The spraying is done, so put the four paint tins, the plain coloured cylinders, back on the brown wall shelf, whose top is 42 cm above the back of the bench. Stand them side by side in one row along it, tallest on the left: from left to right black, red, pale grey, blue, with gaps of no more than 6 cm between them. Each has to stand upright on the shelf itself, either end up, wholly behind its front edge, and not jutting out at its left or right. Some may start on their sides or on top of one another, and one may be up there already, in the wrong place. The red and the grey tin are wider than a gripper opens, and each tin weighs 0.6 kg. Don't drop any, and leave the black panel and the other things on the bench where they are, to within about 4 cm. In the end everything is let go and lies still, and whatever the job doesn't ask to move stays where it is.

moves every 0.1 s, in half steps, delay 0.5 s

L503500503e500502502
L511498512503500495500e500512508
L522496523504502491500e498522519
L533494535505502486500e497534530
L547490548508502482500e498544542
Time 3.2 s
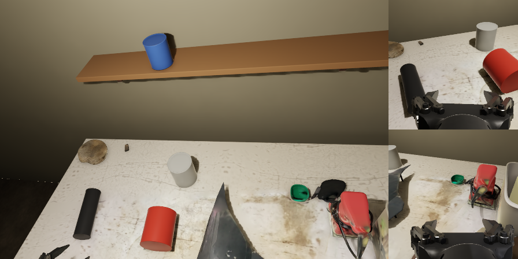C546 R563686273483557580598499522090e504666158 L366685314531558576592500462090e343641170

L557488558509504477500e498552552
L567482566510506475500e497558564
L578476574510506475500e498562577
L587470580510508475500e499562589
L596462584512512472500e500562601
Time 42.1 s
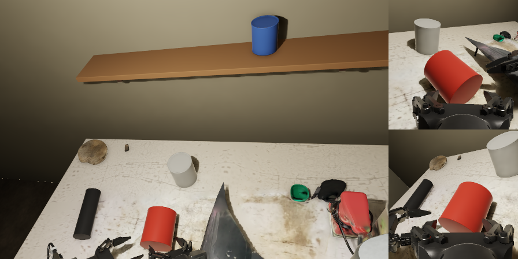C546 R431694318439548563579544543089e556611264 L409702319567553552570479432089e301599251

hold
hold
hold
hold
hold
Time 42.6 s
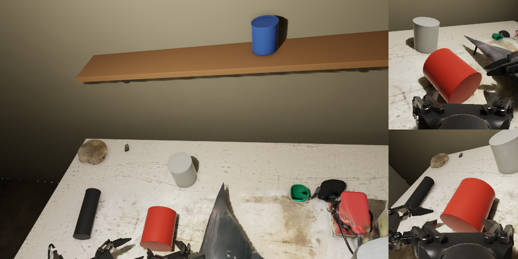C546 R430696317439548563579544543089e556614264 L409703319567553552570479431089e301600253

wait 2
R495520514 L511520512
R490534527 L520534522
R491530523 L515530519
R488522517 L512524516
R485520514 L516522515
R483518514 L519520512
R487510507 L508512508
R486504503e494512501 L509506504
R484500502 L511502502
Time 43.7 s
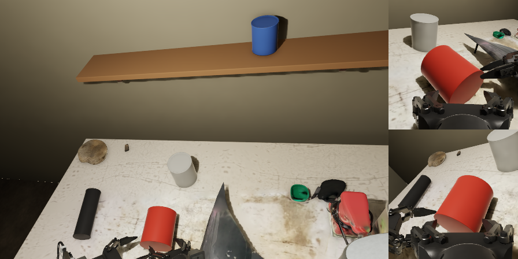C546 R428702321439548563579544543089e553616266 L413708322567553552569479431089e303604259

R484500502 L514500499
R485498499 L511498495
R485498496 L515498492
R480498495 L520496491
R478498495 L524496490
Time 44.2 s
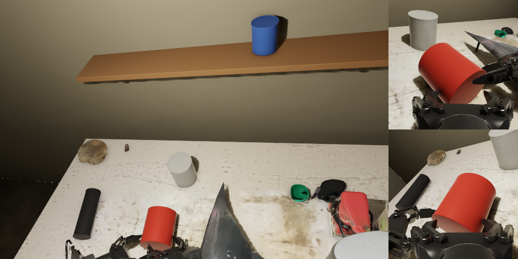C546 R426704324439548563579544542090e550619268 L416711324567553552570480431089e305607263

R476498494 L528494487
R475496492499494504500 L529492485
R476496487499494504500 L529492483497506497500
R478496485499494502500 L528490481497506497500
R480496484499494502500 L530490480499506494500
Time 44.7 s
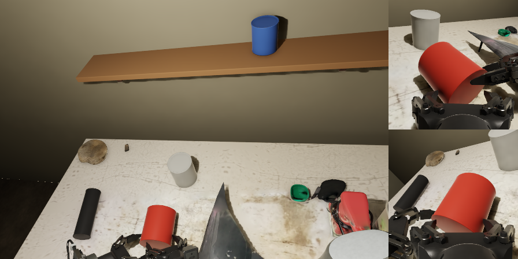C546 R425705325441549564580543541092e549620269 L415712325565554554572481433090e306607264

R478494485499494502500 L530490480499506494500
R478494485499494502500 L530490480499506494500
R480494484499494502500 L528490481499508494500
R480494484499494504500 L528490481497508495500
R478494485499494504500 L528490481497508497500
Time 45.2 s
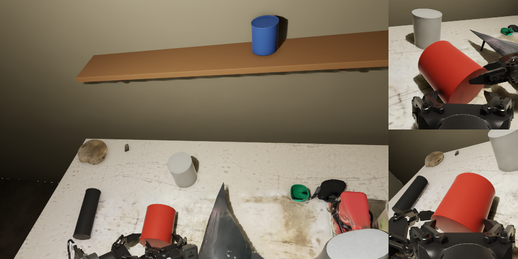C546 R425705326441549564580543541093e548620269 L415712326564555554572482434090e306608265

R477494483499494502500 L528488481499506496500
R477496483500494502500 L530488480499506494500
R477494483500494502500 L530488480499506494500
R478494485499494504500 L528488481499506494500
R480494484499494504500 L528488481499506494500
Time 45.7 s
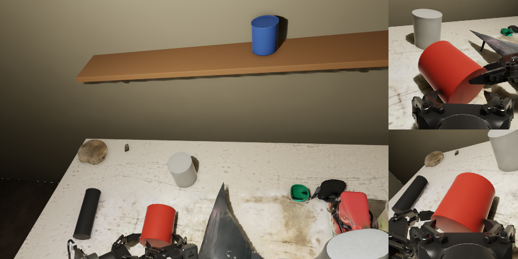C546 R425705326441549564580544541093e548620269 L415712326564555554572481433090e306608265

R481472498497494505500 L530466495495506495500
R484452512493494504500 L531444511493506496500
R487432532493496506500 L534426529492506494500
R487418548496496507500 L533420543494506493500
R487422557494496508500 L532428548493506496500
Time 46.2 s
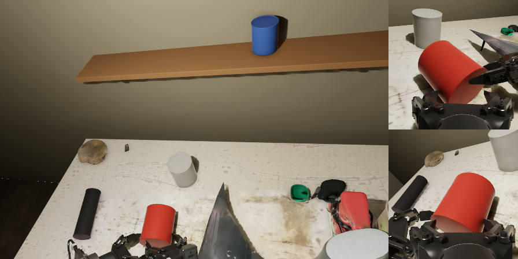C546 R425705326441549564580543541093e549619269 L415712326564555554572482434090e306607264

R487428567494496508500 L533436552489504497500
R489442575489498507500 L533452558486504495500
R491456574487498507500 L535464557485506496500
R483464549496496507500 L527476537491504496500
R483476539498496507500 L526486531495504495500
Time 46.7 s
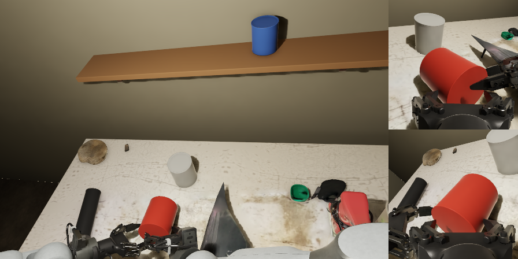C546 R426697333440556557580548537093e551613270 L417702334564561548572476435090e306605265

R478490528493496506500 L525498525491504496500
R482496529495496505500 L528498524491504498500
R480498519495496505500 L528496514493504498500
R481498507495496505500 L528494504495506495500
R477502497497494503500 L524498496497506495500
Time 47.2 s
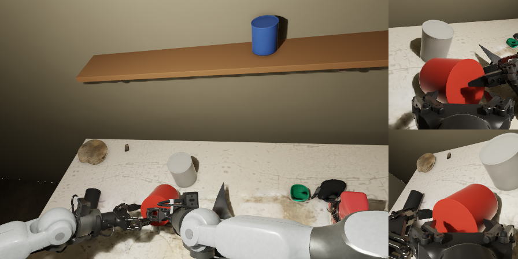C546 R428692347439560552579553531093e550607272 L419698346563565541572469438090e308605271

R475506492497494503500 L523502492497504497500
R477508489497496505500 L524504490497504497500
R476510487497496505500 L526504490497504495500
R476510487497494503500 L524504488497504495500
R477506489499494502500 L524502490497506495500
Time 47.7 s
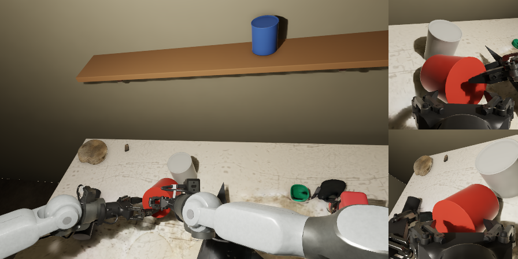C546 R429693355439561551578555529093e548607273 L419700353563568539573467440090e311606276

R477502491499496504500 L525498492497506495500
R477498491499496504500 L525494492499504496500
R477496489499496504500 L524490490
R477492489499496504500 L526488490499504496500
R477492489499496504500 L526488488499504494500
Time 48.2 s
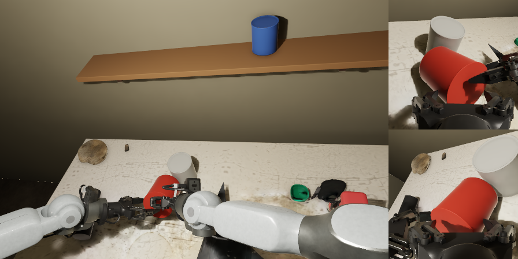C546 R429696356439562550578555529092e547609274 L419703353563568538573466440090e312607277

R477490489501496504500 L526486488499504494500
R477490489501494504500 L524486490501504494500
R476490487499494504500 L524486490501504494500
R476490487499496504500 L524486488499506496500
R477488489501496504500 L524486490499506496500
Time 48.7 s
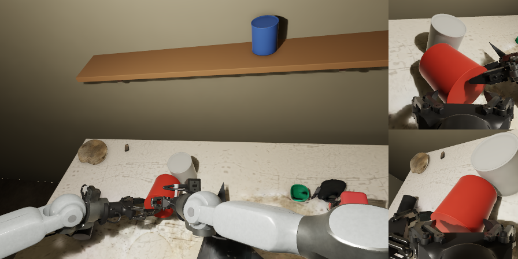C546 R429697356439562550579555528092e546609275 L419704354562569537573466440090e313608278

R477488489501496504500 L525484492501504496500
R477488489501496504500 L525484492501504494500
R477488489499496504500 L524484490501504494500
R474488488499494504500 L524486490501504494500
R474488488501494504500 L522486490501504496500
R475486490501496506500 L522486490499504496500
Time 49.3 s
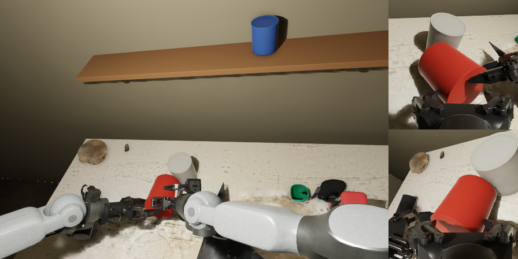C546 R429698356439562549579555528092e546609275 L419704353562569537573466440090e313608278

R485486489501496506500 L512484491499504496500
R495486487501496506500 L504484493501504494500
R501486487 L499484496501504496500
R502490493 L500490500
R505494497 L496492501
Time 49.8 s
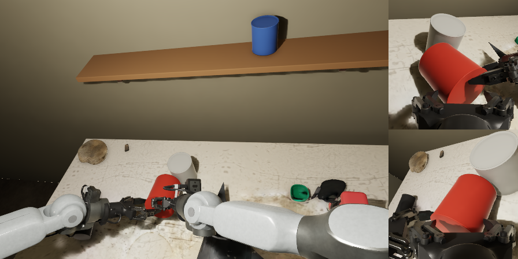C546 R429698356439562549579555528092e547609274 L420704353562569537573466440090e313608278

R510496500 L492494502
R512496499 L489494505
R512496499 L489496505
R512498497 L487496505
R512498497 L487498505
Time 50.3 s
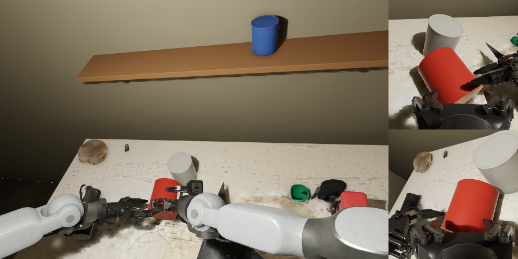C546 R429696354436560549577557530091e548609273 L419703352565568535571465439090e312607277

R508498498 L493498504
R504498499 L497498503
hold
hold
hold
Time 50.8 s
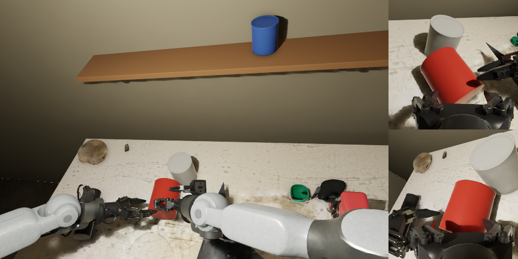C546 R432696354436560549577557530091e550608271 L417702353565567536570465439090e311607276

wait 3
R502478500494498508500 L494478499492504494500
R504458499489496515500 L490458500487510487500
R514458523486500520500 L486458526482508484500
R519472535483502523500 L489472538478506485500
R521502553479504524500 L497500554474502486500
R519526561475504523500 L499520564470498487500
R516540566472504521500 L500534566468496487500
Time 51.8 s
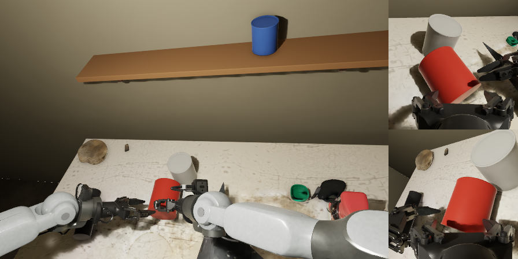C546 R432692352432559544573562529091e551608271 L416699351569566529566458438090e312606277

R511536561476504520500 L497536563473494490500
R506526544485504514500 L494528543483496496500e549504550
R493530522493504506500 L499530523491498498500e535496535
R484532510497502503500e472508521 L505532511
R481534505e470504522 L511534503496498499500
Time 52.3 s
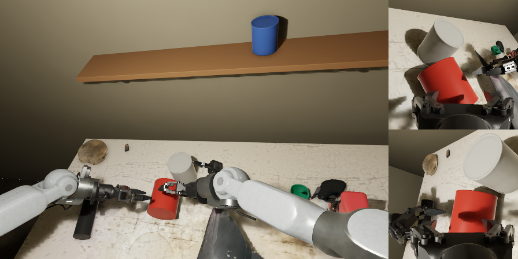C546 R436692362421551533558581514091e549610272 L418698361580560510556434450090e320608287

R489526505 L509524502
R485510508 L512514499
R483504504 L516504498e512486514
R480502503 L518500498e512482516
R485502499 L512502497
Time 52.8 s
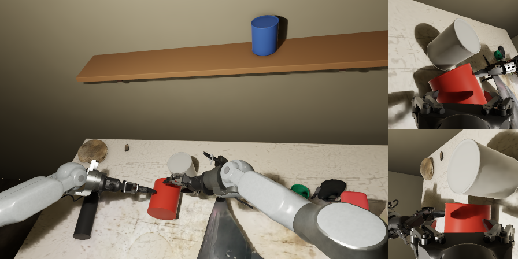C546 R435700368418548531552585506091e542615277 L419706366581558506555428457090e329610296

R484502500 L513500495
R481502498 L519500493
R477500497 L523498492
R474500496 L526496490e513486513
R474500494 L528494489e514484515
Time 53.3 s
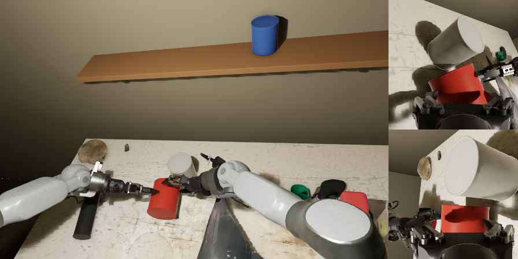C546 R433701370418549531553585506091e539616279 L420707367581558507556428458090e331610298

R473500492 L527496485
R475500490e488496509 L527494485499506496500
R475498490 L527494485499504496500
R474498488 L529494485499504496500
R474498488 L529494485499504496500
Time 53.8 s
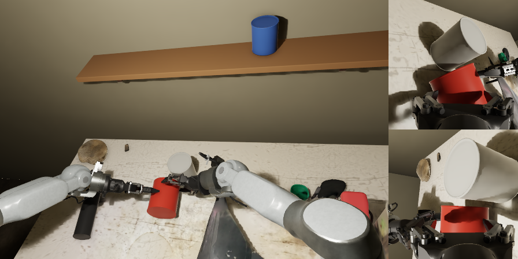C546 R433701371419549532554584506091e538615279 L420708368580560508557429459090e332609299

R474498488497496505500 L527492485499506496500
R474498488497496505500 L527492485499506494500
R474498488 L527492485499504494500
R474498488 L527492485499504494500
R474498488 L527492485499504496500
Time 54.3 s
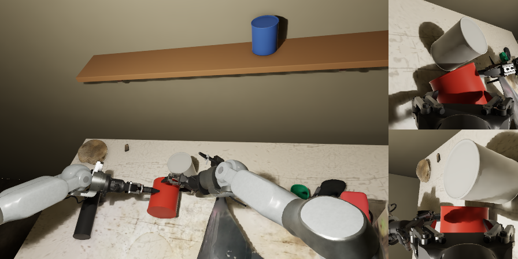C546 R433701372419549533554584506092e538615280 L420708368579560509558430458090e332608299

R474498488 L527492485499504496500
R474498488 L527492485497504495500
R474498488 L527492485497504495500
R474490477509496502500 L525484477509506494500
R474480469518496500500 L524476470519506493500
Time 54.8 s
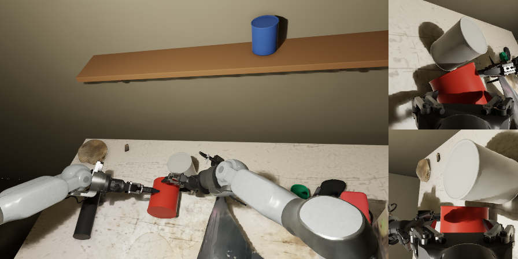C546 R433701372419549532553584506092e538615280 L420708368580560509558430458090e332608299

R473468457525494500500 L523466459525508492500
R475458457531494499500 L523458459531508491500
R477458454533494498500 L523458459533508490500
R477458454532492496500 L523460457533508490500
R477466454532492496500 L523466457533508492500
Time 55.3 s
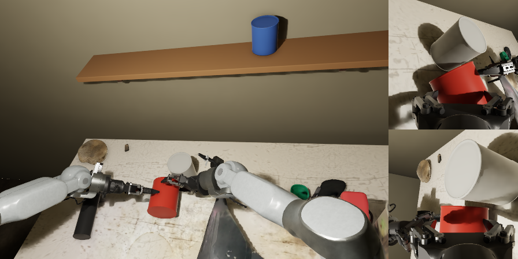C546 R432701370420549535555583512092e540614279 L420708366580559512557433453090e329607297

R477472456532492496500 L522472456533508492500
R477478454532492494500 L522478456533510492500
R477482454532492494500 L522482454532510494500
R477482454532492494500 L520484456532508494500
R476484459528494495500 L523484457528508495500
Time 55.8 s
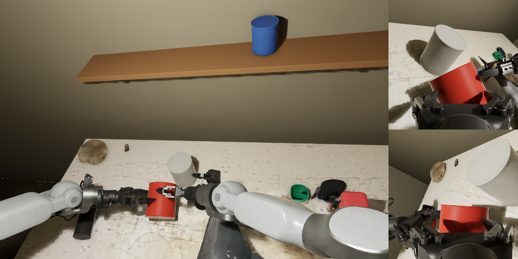C546 R431694362421541546559572537092e548611273 L419702361582551526554449433090e319604287

R477488464518494498500 L522486464517508496500
R478488468519494495500 L524486470519508495500
R477490473523494494500 L522488472526508496500
R475490473518494498500 L520490472519506495500
R476492477522494497500 L521494476522506497500
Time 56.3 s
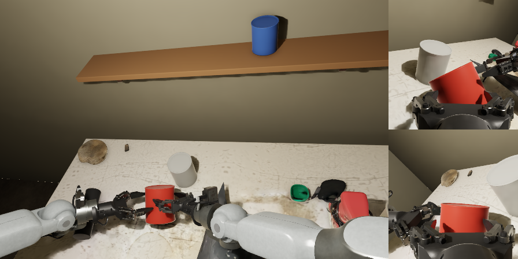C546 R430691355423534553563555556092e552611269 L418699357583542536551469420090e314604280

R476494479529494493500 L522494480530508497500
R476496479517494496500 L520494481518506498500
R474496479517494496500 L521498483518506498500
R475494481529494493500 L521494485530506497500
R474496479527494493500e493534498 L519498483526506498500
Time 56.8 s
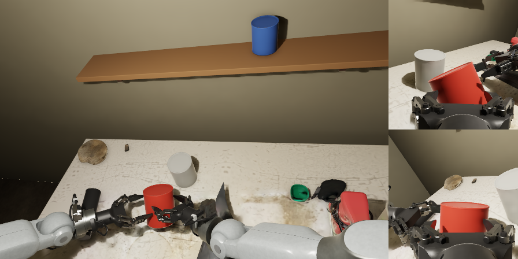C546 R430690351424528559565537566092e552612269 L418697354584533543549487414090e312605277

R474496479519494495500e498538490 L519498485520506497500e501524496
R478490487511496502500 L522490489512506497500e501518496
R479486491505496505500 L522486490505504495500
R478482493503496505500 L522484490503504495500
R478482493503496503500 L524486490501504496500
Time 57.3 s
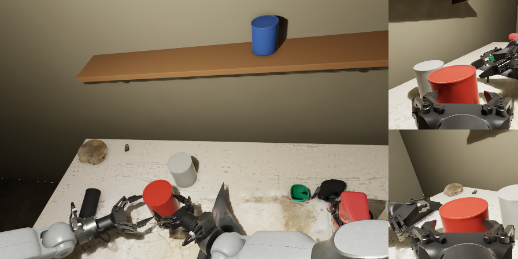C546 R429692349426522563567515573092e550614270 L418698353584524548548508413090e312607277

R480484493503496503500 L524486490501506496500
R480484493503494503500 L524486490501506496500
R478484493501494504500 L522486490501506496500
R478484493501496504500 L522484490501506496500
R480482493 L524484490501506496500
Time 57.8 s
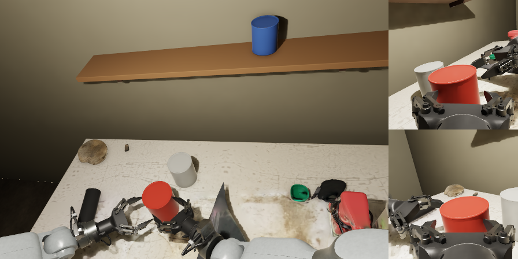C546 R429692348426520564567512573092e551618268 L418698353584522549548512413090e312610276

R478480493503496503500 L523484492501504496500
R478482493503494503500 L523484492
R478482493503494503500 L523484492501504496500
R478482493503496503500 L522484490501504496500
R477482491503496503500 L522484490501506496500
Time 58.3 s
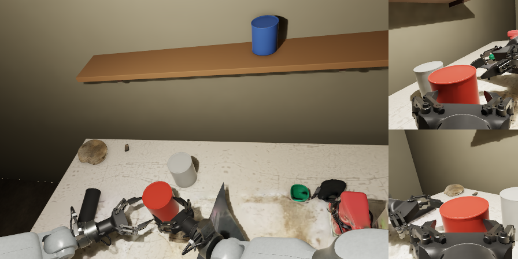C546 R429693348426520564567512573092e551618268 L418698353584522549547512413090e312610276

R477482491503496503500 L522484490501506496500
R477482491503494503500 L521486493503504497500
R477482491501494504500 L521486493503504495500
R477482491501494504500 L522486490501504496500
R480484493 L524486488501506496500
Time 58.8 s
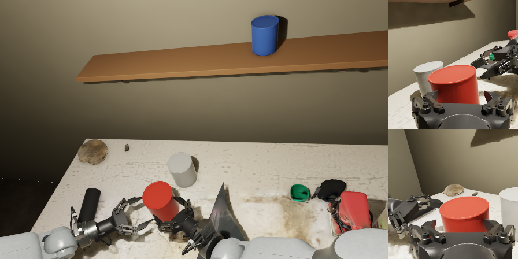C546 R429693349426520564567512573092e551618268 L418698353584522549548511413090e312610276

R482484492 L524486488501506496500
R482484492 L524484488501506496500
R482484492 L524484488501506496500
R482498494500496500500 L524498488498506500500
R482512494497496497500 L524510488497506503500
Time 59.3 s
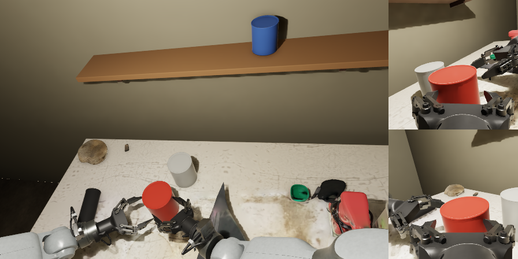C546 R429692348426520564566512574092e550618268 L417698353584522550548512413090e312610276

R492514494 L516510490498506500500
R502510491498498499500e507512488 L510508489498506500500
R502510489e509514486 L509506487498506500500
R508510490496502501500 L502506489496502501500e495510489
R513512493496504501500 L494506493e492510485
R517512494496506501500 L490504494498498499500
R518510500496506501500 L492502502
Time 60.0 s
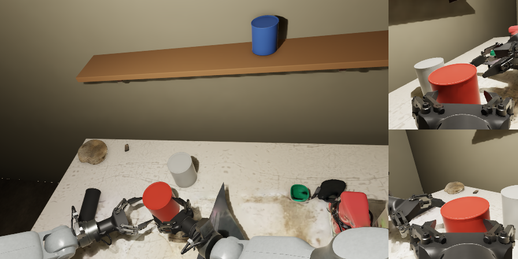C546 R428694348425523563566511574092e550618268 L417700354584524549547512413090e312610276

R511512503492514502500 L497504505494490499500
R508514506488524503500e498530490 L501506506489482498500
R496514501487526505500e492538492 L506504501489482498500
R494514499487524505500 L506506499489482498500
R496514499488520503500 L504504501490484500500
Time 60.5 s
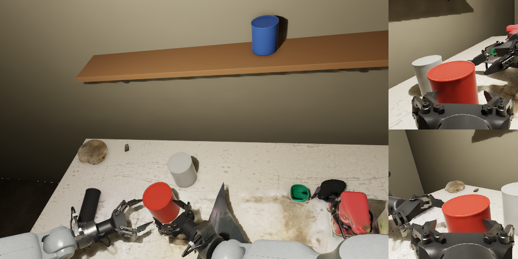C546 R429695346426523563567514573091e551621266 L416702352584526548547511412090e311611275

R496510499492518502500 L506504499492488500500
R498510499494510501500 L504498501496494499500
R497508497 L504498499
R504508501
R507508502
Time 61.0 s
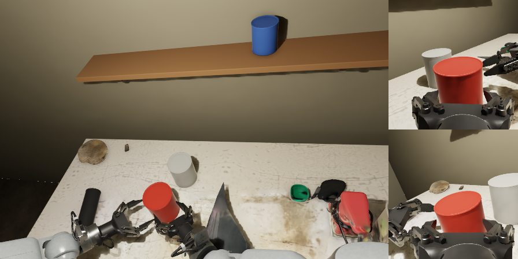C546 R430696348439527575579522557091e550625265 L415705353575531558560503420090e311611274

R507508502
R506506501
R504504501
R502504501
R502502501
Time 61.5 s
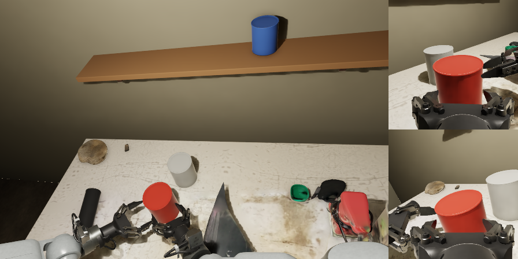C546 R429697348442528576581524553091e548627266 L415704353574532560562502422090e311611274

hold
hold
hold
R494500510 L508500508
R488502519 L516502515
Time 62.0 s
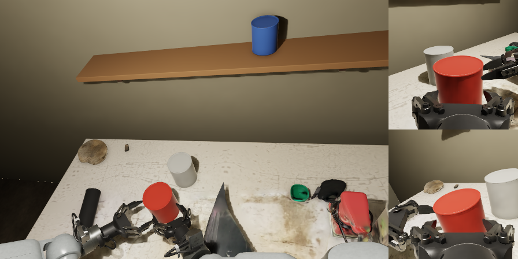C546 R430698348442529577582524553091e548627266 L415704353574532560563501422090e311611274

R486500520 L520500514
R482498511 L516500508
R483498504 L513500503
R482498502 L515498501
R485498499 L512498497
R483498498e493512498 L517498494
R481498496e493514498 L520498491
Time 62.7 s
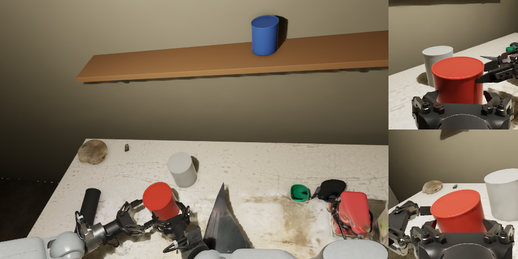C546 R428698351443529577582524552091e546628268 L418705355574532560563501422090e312612276

R479498497 L526496490
R476498495 L530496487
R476498494 L529496483
R477496489 L528496481500506498500
R479496489 L530496480500506498500
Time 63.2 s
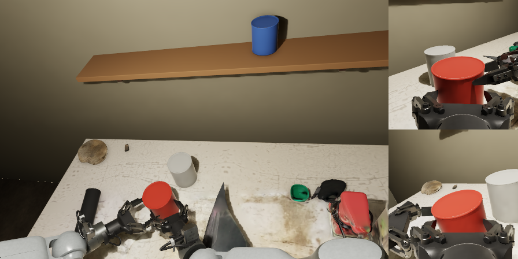C546 R427698353444529578583523551091e545629268 L418705357572533561564502424090e313612276

R479496489 L530496478499508496500
R479496489 L530496478499508496500
R479496489 L528496479499508496500
R478496487 L528496479499508496500
R479496489 L530496478499508496500
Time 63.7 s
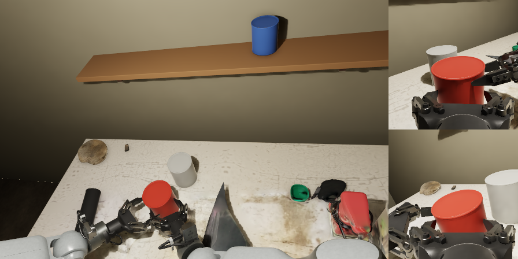C546 R427698354445529578583523551092e544630269 L418705358570533563566503425090e313612277

R479496489 L528496479500508498500
R479496489 L528496479500508498500
R478496487 L530496478499508496500
R479496489 L530494478499508496500
R479496489 L528496479499508496500
R479496489 L528496479499508496500
R478476487 L528474479499508496500
R478454487 L528452479500508498500
R479416491 L529416483501508496500
R482384500505496503500 L531388491502506493500
R488362509507496504500 L535372502502506493500
R494356516507496504500 L541366507503506495500
R506358534509496504500 L553366522507506494500
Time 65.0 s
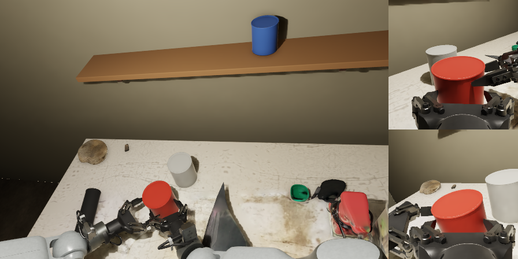C546 R427698352445531577583523550092e546627269 L418703356571534562565503424090e312611275

R515364546511496503500 L559372533509508494500
R527376559513498501500 L569386545509508494500
R531384569513498501500 L575396554511508493500
R534390572513498501500 L578404559511508495500
R534392574513498501500e514468490 L578406559509508496500
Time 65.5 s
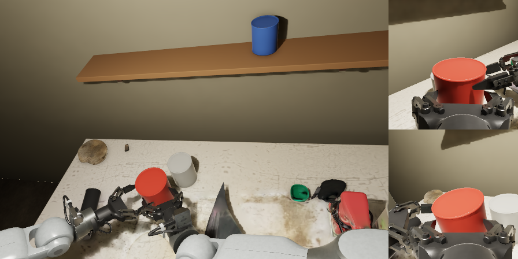C546 R429672356445531578584523550092e551616268 L420677360570534563566503425090e308604269

R534392574515498503500e510472491 L576404560509508496500
R532392573513498503500 L576406560509508496500
R531392571513498501500 L576406558509506496500
R531388571513498501500 L574404558511506495500
R525382562513498501500 L568396549509506496500
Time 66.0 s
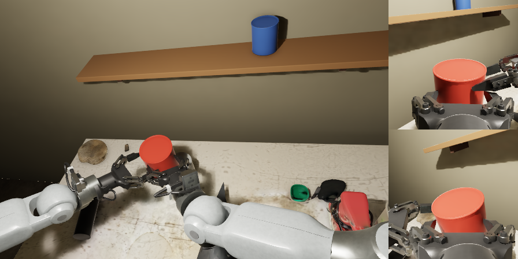C546 R441651373447528580585518550092e556605265 L432655378571528564565506425090e312602278

R519374553511498502500 L564390542507508496500
R507362537511498502500 L552378527507508496500e532482531
R498356525509496502500 L541372515505506497500e524480523
R488368511507494502500 L531382499503506497500
R484378502507496502500 L527394491503506497500
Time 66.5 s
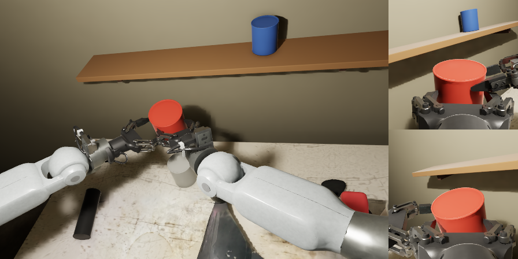C546 R453630391449523583586514549093e558597264 L445634396572523566566510425090e322599291

R479422497506496501500 L523438486501506498500
R479456497506496501500 L523472484501506498500
R480482495 L522496482500506500500
R480484493 L522498482500506500500
R480484493 L522498482500506500500
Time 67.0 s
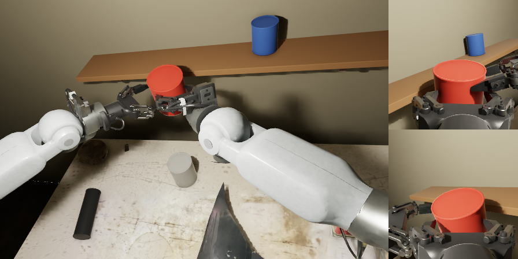C546 R458604398449521583586513549093e557589264 L449608402572521566565511425090e327594296

R480484493 L524496482500506500500
R480484493 L524496482502506500500
R480484495 L522496482501506498500
R480484493 L522496482500506498500
R480486493 L522496482500506500500
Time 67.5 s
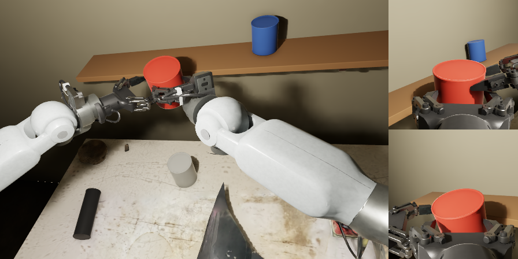C546 R457601398449520584586512549093e557587264 L449605402572521566565512425090e327592296

R480486493 L522496482500506500500
R480486493 L522496482500506500500
R480486493 L522496482500506500500
R478462493 L521472483502506500500
R476440494 L519450483501506498500
R477408506 L517418496501508498500
R478396518 L518406508501508498500
